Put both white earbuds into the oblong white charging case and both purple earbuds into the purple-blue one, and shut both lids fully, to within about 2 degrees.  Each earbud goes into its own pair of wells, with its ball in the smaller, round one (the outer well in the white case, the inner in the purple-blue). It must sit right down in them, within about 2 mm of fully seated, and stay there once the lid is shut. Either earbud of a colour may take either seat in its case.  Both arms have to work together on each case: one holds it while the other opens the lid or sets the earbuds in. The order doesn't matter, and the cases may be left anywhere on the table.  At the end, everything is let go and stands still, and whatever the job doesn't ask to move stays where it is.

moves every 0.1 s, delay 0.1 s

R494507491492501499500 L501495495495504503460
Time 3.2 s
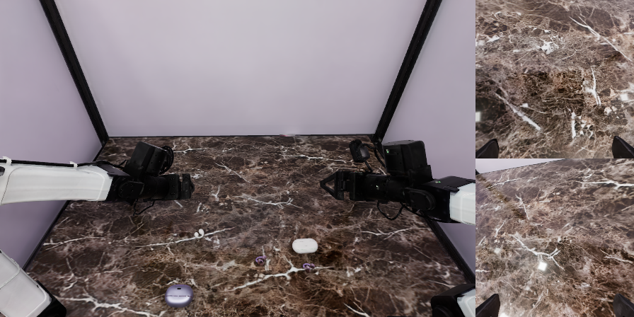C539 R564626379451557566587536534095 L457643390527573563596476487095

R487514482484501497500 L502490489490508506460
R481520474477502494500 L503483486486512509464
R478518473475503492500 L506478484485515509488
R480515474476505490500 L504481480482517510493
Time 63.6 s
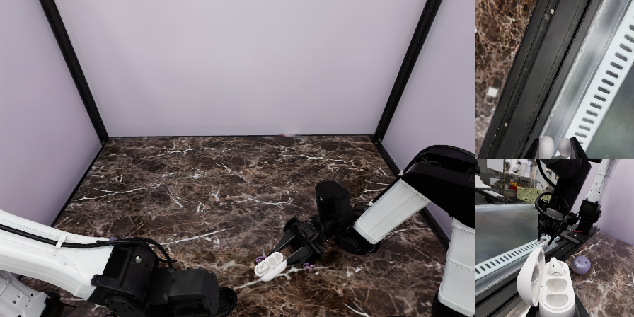C539 R518633326417504445446476581024 L477649296522597491547481414026

L512450511481480494500
L513451511481481493500
L515453511481481493500
L517453512481481492500
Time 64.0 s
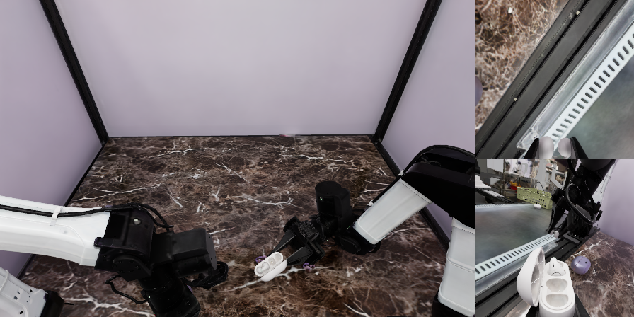C539 R518633326417504445446476581024 L476643299520596479563471428026

L521454513481481492500
L523457514481481493500
L525461514481481494500
L527465515481481495500
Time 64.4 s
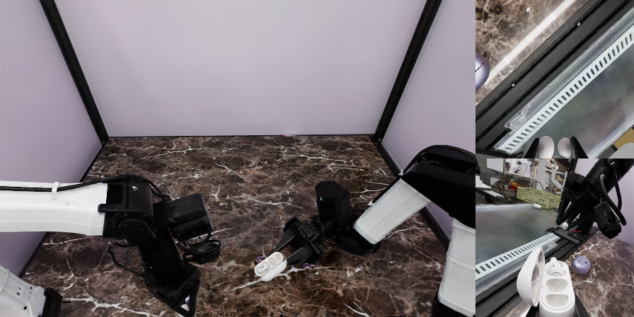C539 R518633326417504445446476581024 L477634304525590464578460452026

L529467516481481495500
L532467517482481495500
L535468518482481495500
L538469519482481495500
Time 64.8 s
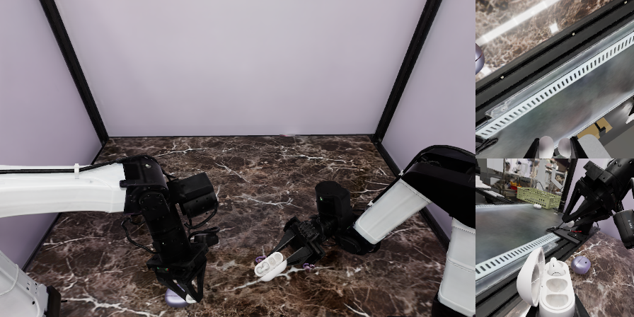C539 R518633326417504445446476581024 L480631308528584454586457473026

L540470520482481495500
L542471521482480495500
L544471522482480495500
L546471522481481495500
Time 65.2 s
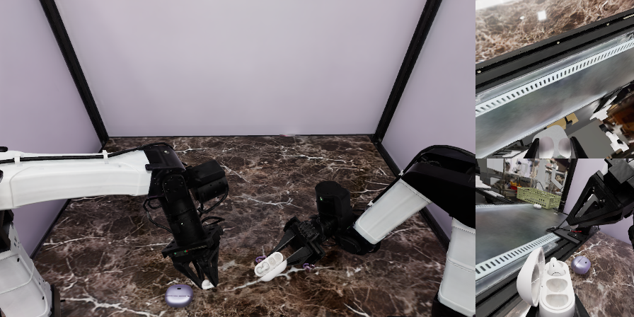C539 R518633326417504445446476581024 L489628313535575444591459502026

L548472523481481496500
L549472523480482496500
L548472523480482497500
L547471524479483497500
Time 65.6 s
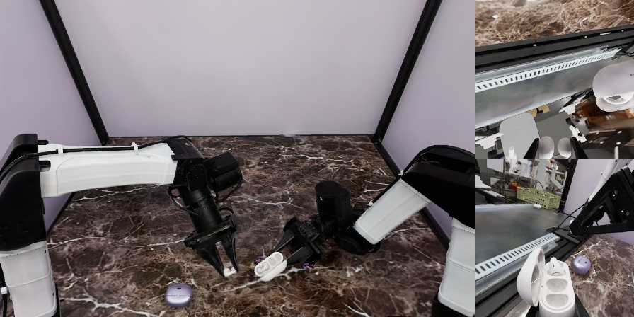C539 R518633326417504445446476581024 L499627318541566437591465523026

L545471523480484497500
L542472521482485496500
L536474517485488496500
L531478512490491494500
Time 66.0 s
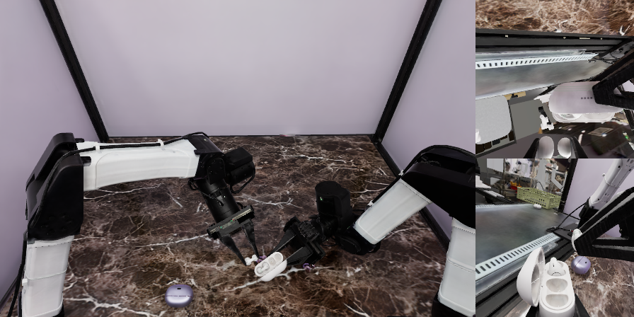C539 R518633326417504445446476581024 L509625323547555431587480544026

L529481509495494491500
L525484507498496490500
L524486505500497490500
L523488505500498490500
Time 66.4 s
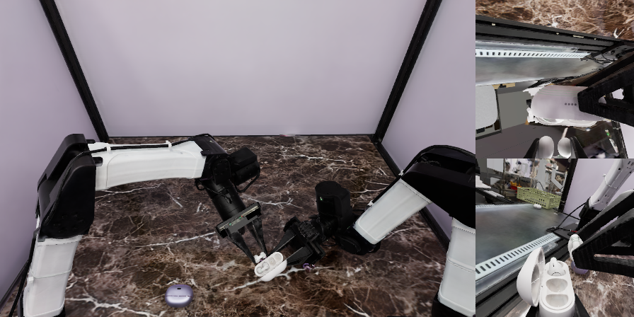C539 R518633326417504445446476581024 L513625324551551431585484550026

L522490504501498490500
L521492502501499490500
L520491501501499491500
L518489501501500491500
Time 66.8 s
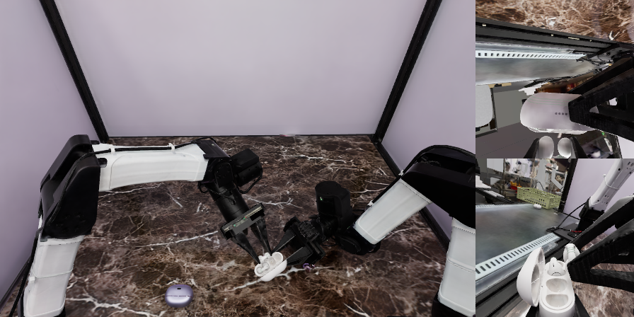C539 R518633326417504445446476581024 L515627324552551431584485552026

L517487502501500490500
L515486503502500490500
L514486504502500490500
L513486503502500491500
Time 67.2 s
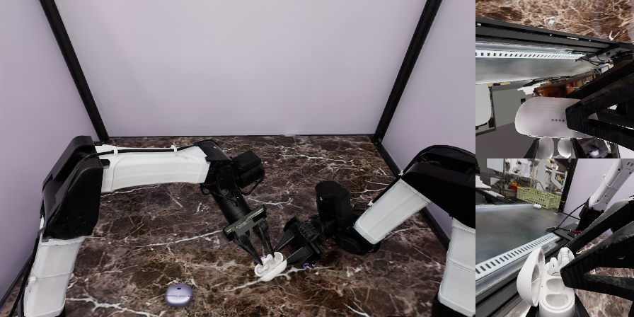C539 R518633326417504445446476581024 L516627324552550431584485553026

L513486503503501491500
L512487503503501492500
L510488503502501493500
L508489503502500494500
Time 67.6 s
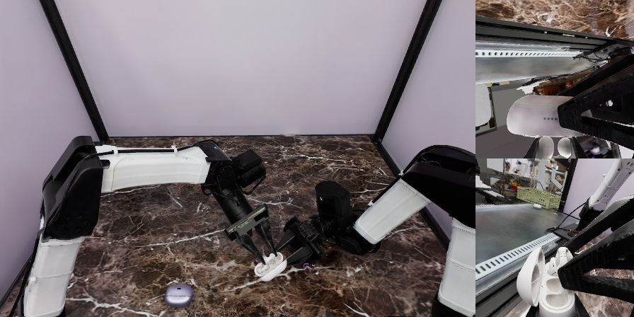C539 R518633326417504445446476581024 L518626324554548431583481552026

L505492503502500496500
L502496502
L500497501
L500498501
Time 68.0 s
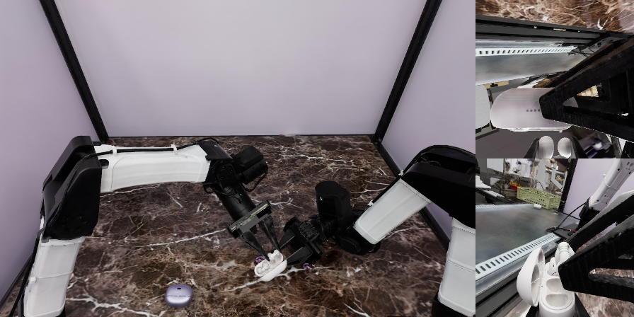C539 R518633326417504445446476581024 L519624325556547432582477552026

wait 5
L500503499501498500500
L502506498501497500500
L503509497502496499500
L502508497503496499500
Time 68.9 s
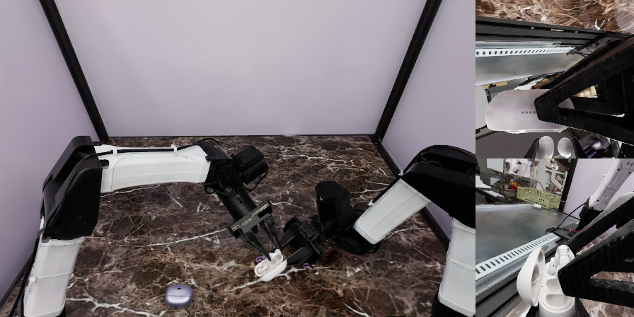C539 R518633326417504445446476581024 L520625325557547432582478553026

L502504499504497498500
L501502502504498498500
L500502502504498499500
L498502502504498500500
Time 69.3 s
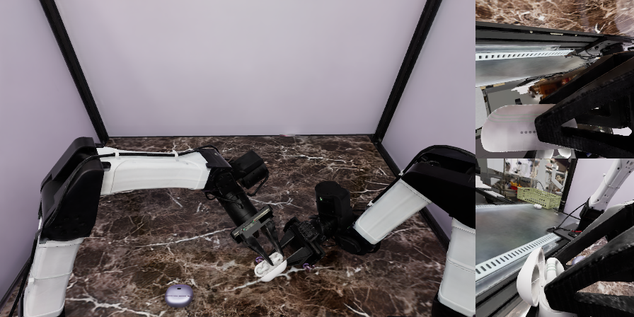C539 R518633326417504445446477581024 L521627325558546433581476554026

L498502501504498500500
L497503501504499500500
L497503501504499500500
L497502501504499500500
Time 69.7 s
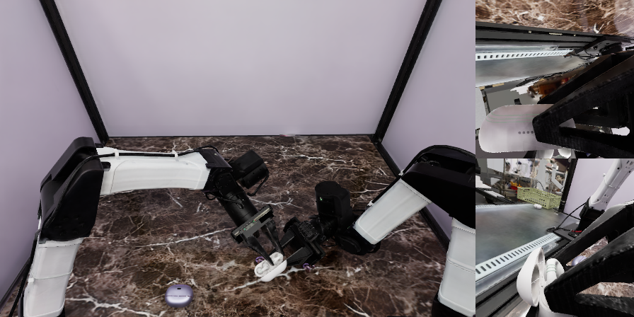C539 R518633326417504445446477581024 L521627325559546433580476555026

L497502501503499501500
L498502501503499501500
L499502501
L499502501
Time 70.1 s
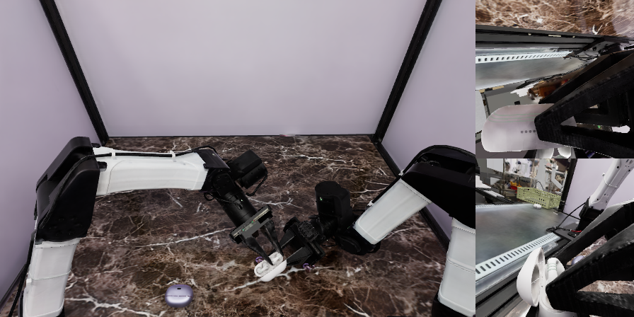C539 R518633326416504445446477581024 L521627325559547435580474554026

L499502501
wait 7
L498500500
L496499500
L496500500
L496502499
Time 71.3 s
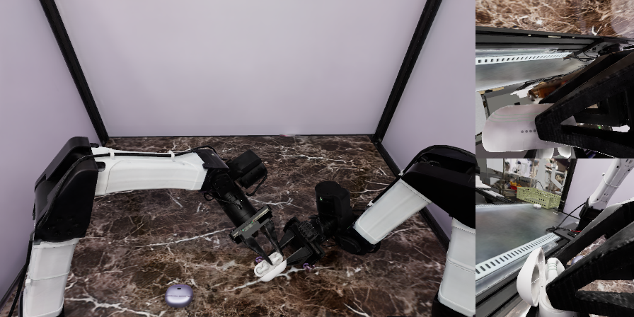C539 R518633326416505445446477581024 L521627325559548435580474554026

L497502499
L497501500
L498501500
L498501500
L498501500
L498501500
L498501500
L498501500
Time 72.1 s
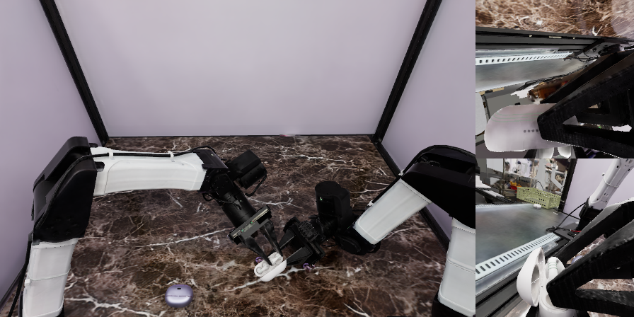C539 R518633326416505445446477581024 L520628324559548435580474554026

L498501499
L498501500
L498501500
L498501500
L499501500499500501514
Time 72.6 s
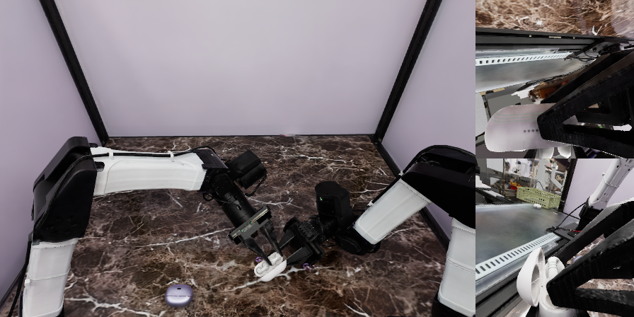C539 R518633326416505445446477581024 L520628324559548435580473554026

L499501500499500501507
hold
L497502496498500502500
L499501497
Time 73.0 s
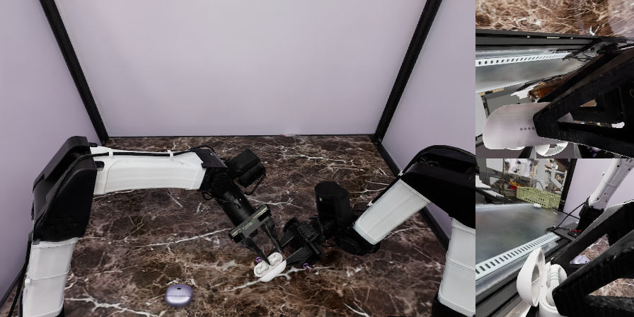C539 R518633326416505445446477581024 L520627325560548436580473554033

L499501497
L499501497
L496497499
L494493501
L487483507
L479473513
L481474511
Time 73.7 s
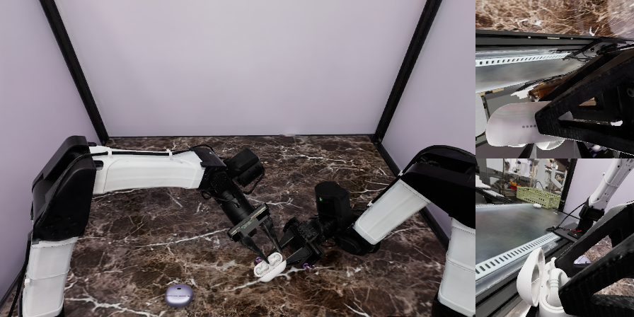C539 R518633326417504444445476580024 L517627326558549435580478555033

L492475507
R498502502 L504475505504502492500
R498502503499503498490 L510475505506502490500
R498502503499503498490 L512475506506502489500
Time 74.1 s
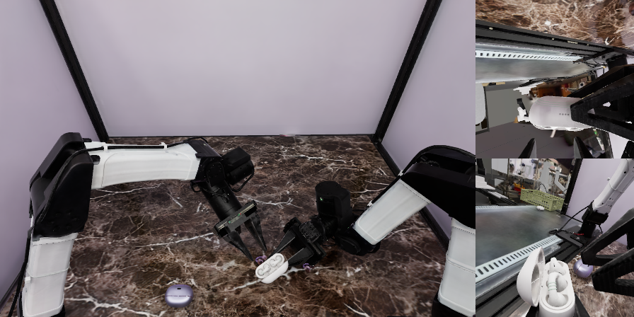C539 R519633325418503443444475579024 L511627327555550433582487556033

R498502503499503498490 L513476507507501488500
R498502503499502498490 L512480506506501489500
R499502502 L508486504504501492500
R499502501 L507491503502500494500
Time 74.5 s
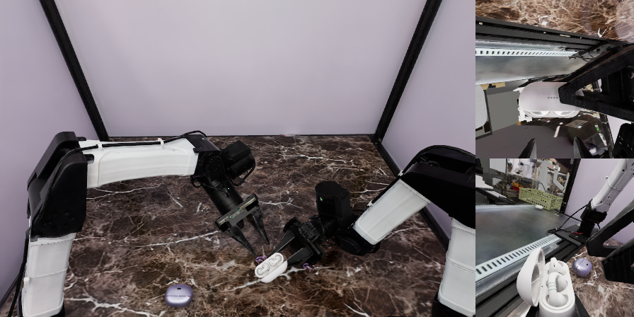C539 R518633326417504444445476580024 L513622328557549435581479555033

R499500501 L505495502501500496500
L503498500
hold
hold
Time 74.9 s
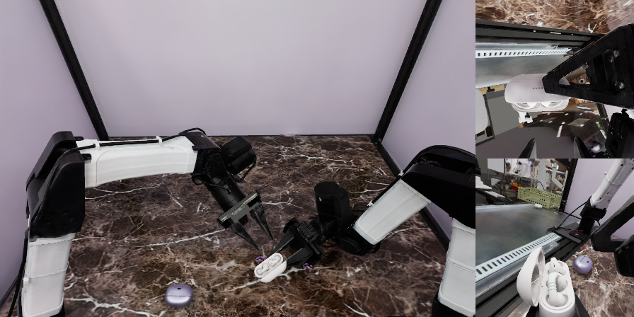C539 R518633326417505445445478581024 L515621329559549436580474554033

L499500498
L499500498
L498501498
L498501499
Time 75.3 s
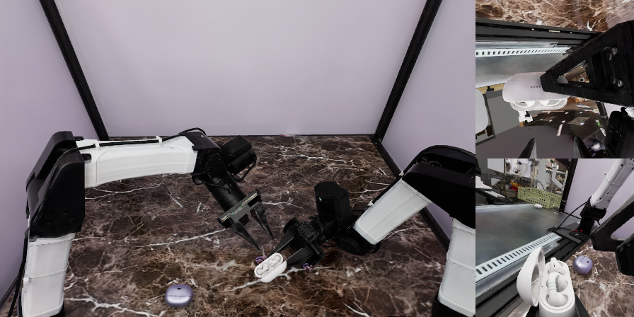C539 R518633326417505445445478581024 L515621329560548436580474554033

L498502499
L499503499
L499503499
L499503499
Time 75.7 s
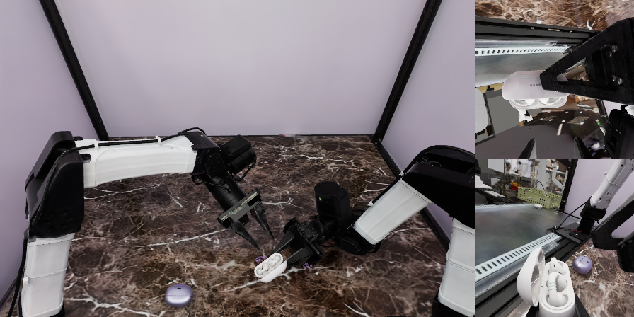C539 R518633326417505445445477581024 L515620329560548436580474554033

L499503499
L499502500
hold
hold
